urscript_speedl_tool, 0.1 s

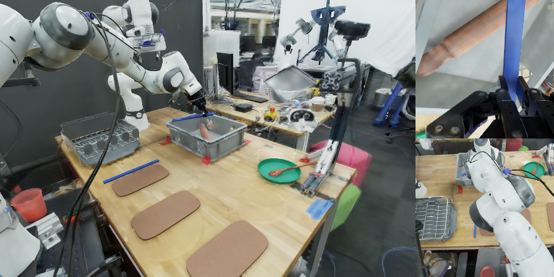R -30 340 1017, 38 88 29, 27 -41 87, 18. Camera 546, -2 43 90, 100 5 0

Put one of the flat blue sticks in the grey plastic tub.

speedl(in_tool([0.036, -0.006, 0.130, -0.05, -0.07, 0.15]), a=5)
rq_move(254)
